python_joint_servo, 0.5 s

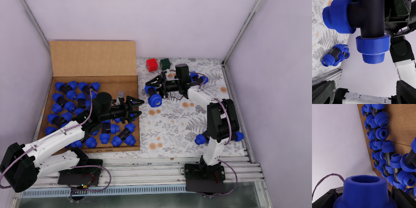R joints 22 106 71 -5 -64 65, 359 -3 202, -1 96 -28, -19 -28 -94, 56. L joints -39 57 35 4 25 -95, 221 34 246, 40 -87 -28, 32 -16 94, 63. Camera -182 3 989, 50 -5 -87, 3 -100 7
right.servo_j([0.379, 1.842, 1.247, -0.079, -1.112, 1.134])
right.gripper.move(0.056)
left.servo_j([-0.687, 0.994, 0.617, 0.067, 0.433, -1.650])
left.gripper.move(0.063)

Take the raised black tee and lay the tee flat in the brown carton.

right.servo_j([0.407, 1.750, 1.147, 0.071, -1.204, 1.231])
right.gripper.move(0.040)
left.servo_j([-0.731, 1.004, 0.595, 0.201, 0.440, -1.705])
left.gripper.move(0.062)
